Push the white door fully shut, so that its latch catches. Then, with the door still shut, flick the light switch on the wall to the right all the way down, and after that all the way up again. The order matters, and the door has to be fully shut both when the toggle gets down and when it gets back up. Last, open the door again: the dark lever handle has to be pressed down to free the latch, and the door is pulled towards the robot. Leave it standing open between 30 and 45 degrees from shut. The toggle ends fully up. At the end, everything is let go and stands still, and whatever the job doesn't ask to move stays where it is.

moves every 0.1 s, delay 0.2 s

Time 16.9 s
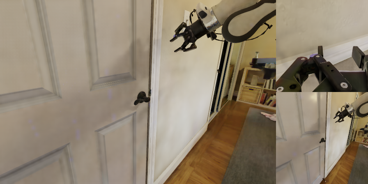C518 R542508438436556552538582458055e658442331

R475564454485500489500
R473564455485500489500
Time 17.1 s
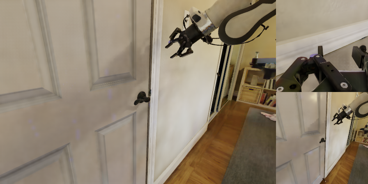C518 R536515430438563547543577454055e654442331

R472565456484500489500
R469566459484499490500
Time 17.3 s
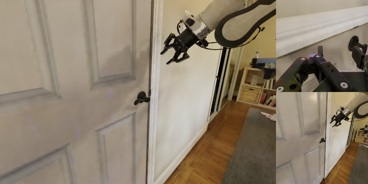C518 R530523422440569541548572450055e650442330

R466567463485499490500
R463571469485499491500
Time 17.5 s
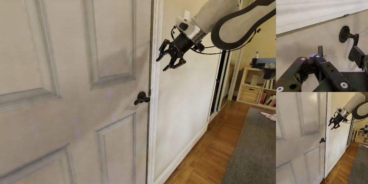C518 R522531412444576534554564445055e645444330

R461575474486499492500
R467569486489500494500
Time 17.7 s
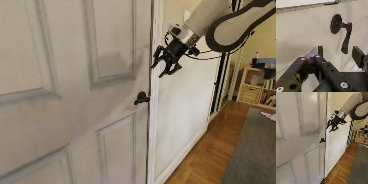C518 R517537406447579530557560443055e641446332

R475562496492501496500
R485551506494502497500
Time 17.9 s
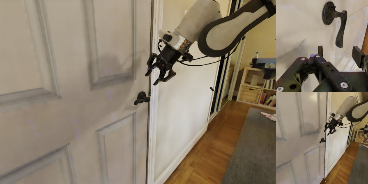C518 R510545401449582524559555441055e636451334

R493542511496502497500
R499531512497502497500
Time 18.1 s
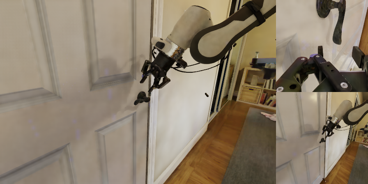C518 R506551400449583522560553440055e633455336

R504524511498502497500
R506521508499502498500
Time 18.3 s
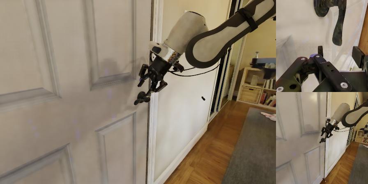C518 R504554401449584521560552439055e631457338

R508519507
R508520505499501497500
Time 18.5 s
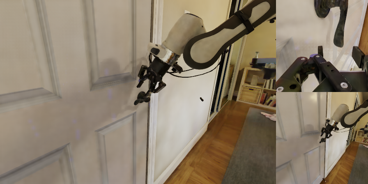C518 R504554402449583521559552438055e630458338

R508519505499501498500
R507517504
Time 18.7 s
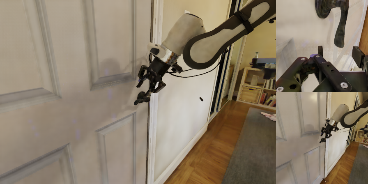C518 R504555402450584521560552438055e630459338

R504512503
R501506502
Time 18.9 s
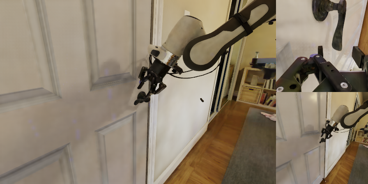C518 R506558403451585521560550438055e630459339

R499500500
R499497500
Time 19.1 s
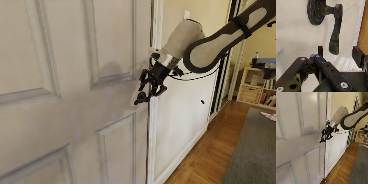C518 R506560403452585521560550437055e630460339

R499497500
R500498500
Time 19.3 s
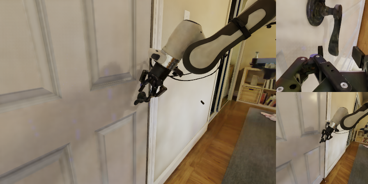C518 R506560403451585521560550437055e630460339

hold
hold
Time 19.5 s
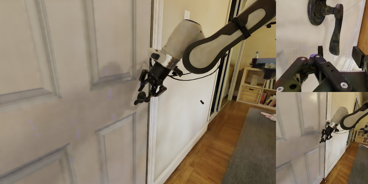C518 R506559403451585521560550437055e630460339

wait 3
R502500499
R502500499
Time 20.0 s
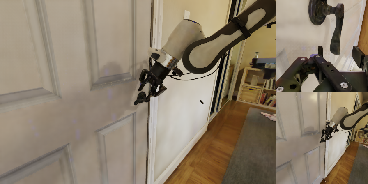C518 R506559403451585521560550438055e630460339

R502500499
R502500499
R502500499
R502500499
R502500499
R499507500500500499500
R495513501
R489522503
R482529505
R478530507
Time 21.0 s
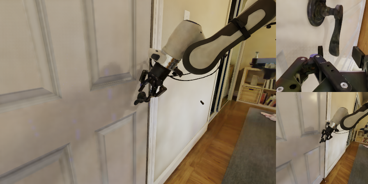C518 R506561403452585521560550438055e629461339

R476528510
R478521511
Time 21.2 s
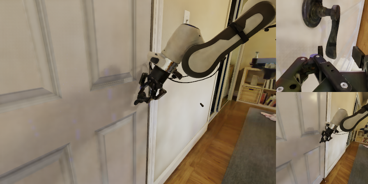C518 R505565403452586521561549438055e627463340

R481514511
R485507509500501501460
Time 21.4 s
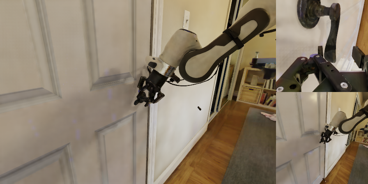C518 R503569403452586520561549438055e625466341

R488503508500501501460
R490502507500501500460
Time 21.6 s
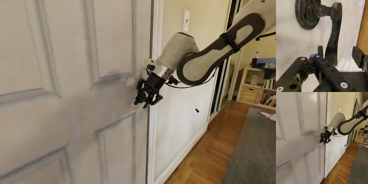C518 R502570404452585520561549438052e624468341

R491502506500501500460
R492504504500501500466
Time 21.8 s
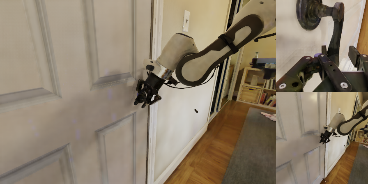C518 R501570405452585521560549438034e624469342

R494505503500501499476
R495505502499501499478
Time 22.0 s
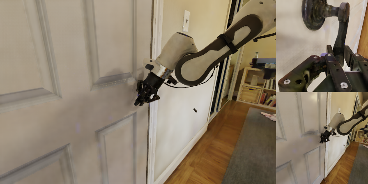C518 R501570405451585521560550438022e624469342

R496504501499501500478
R497503500499501500478
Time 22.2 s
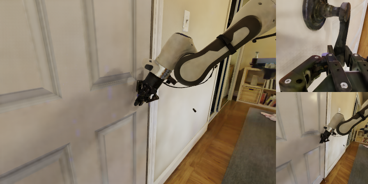C518 R500570406452585521561550438022e623470342

R497503500
R497503500
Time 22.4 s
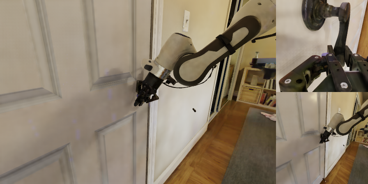C518 R500570406452585521561549438022e623470342

R497503500
R497503500
R497507500503499497490
R497512500508498493490
R499520501514495488490
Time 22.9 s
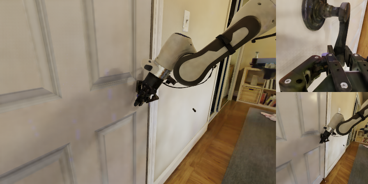C518 R500571406453585521561549439022e622470341

R500524502519493484490
R503526505521492481490
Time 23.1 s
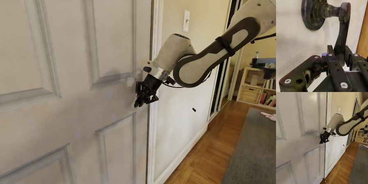C518 R500573406457586526566550443022e619471339

R505526506522491479490
R507525507519492481490
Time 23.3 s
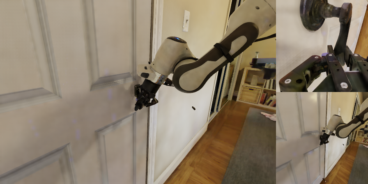C518 R501577406464587534573549452021e615471336

R508526508515493484490
R509524508509495490490
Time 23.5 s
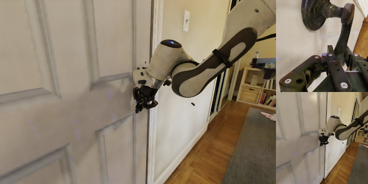C518 R502579408473586544581545462021e609472331

R509524508504497494490
R509521506501498497490
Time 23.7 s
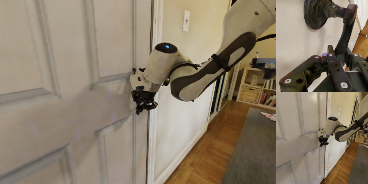C518 R502580408476585548584543466021e608473330

R509520504
R511518501
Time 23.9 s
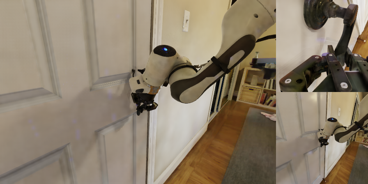C518 R502581409477584549585542468021e607473329

R514517497498501499490
R519515489498502500490
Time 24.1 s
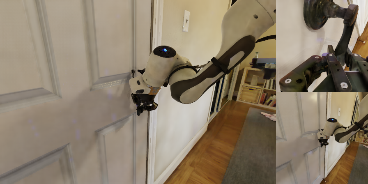C518 R502581409477584549585542468021e607474329

R524513481497504500490
R534509466497506501490
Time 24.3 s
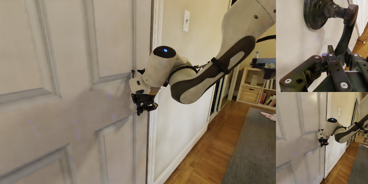C518 R502581409477583550585542469021e607473329

R544506452496508500490
R554502434491512504490
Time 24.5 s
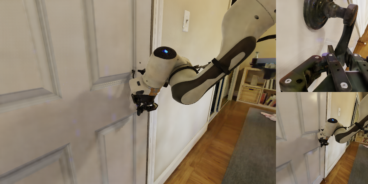C518 R503581408477583552584543468021e606472327

R560499421486515509490
R564496409483517513490
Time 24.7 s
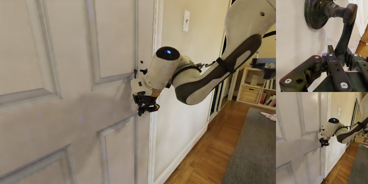C518 R506580404478582553582545464021e607467324

R565494400481518515490
R565493395480519516490
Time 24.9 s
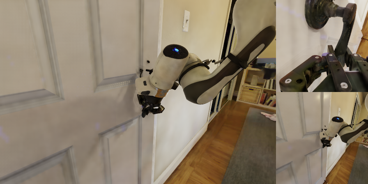C518 R512578396477583551576549456021e610460320

R562492391479520517490
R558491390479520518490
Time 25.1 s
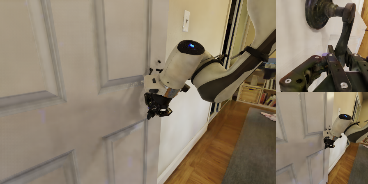C518 R518576386474584548568551447021e613453315

R554490390480520518490
R549489390481519517490
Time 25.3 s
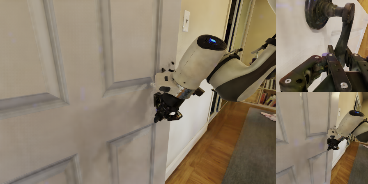C518 R525575374471585545558553438021e617446310

R545488391481519517490
R540488392482518516490
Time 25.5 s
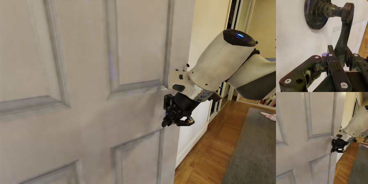C518 R531573362468585543547553430021e622441304

R535488394483517515490
R530489400486515512490
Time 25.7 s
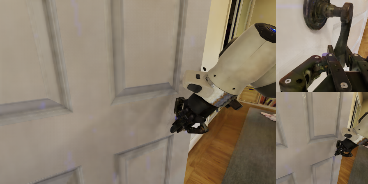C518 R536572349466585541537552423021e626436299

R525490406489514509490
R520492415492511507490
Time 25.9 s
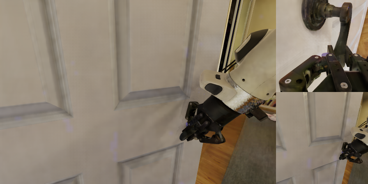C518 R541571337464585539527549417022e631433295

R516492423494510505490
R512493435495508504490
